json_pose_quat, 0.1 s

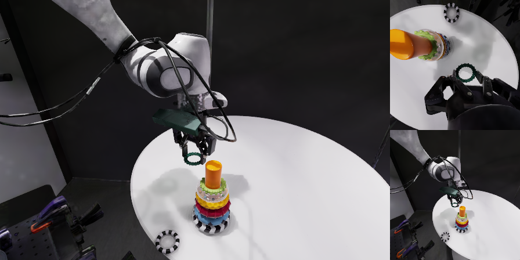R 544 -104 124, 0 -1 -100, -21 98 -1, 65. Camera 193 -486 503, 60 64 -48, 73 -68 0
{"arm": {"position": [0.544, -0.104, 0.124], "rotation": [0.001, -0.108, 0.994, -0.004], "gripper": 0.065}}

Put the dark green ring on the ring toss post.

{"arm": {"position": [0.539, -0.140, 0.206], "rotation": [0.000, -0.104, 0.995, 0.002], "gripper": 0.025}}
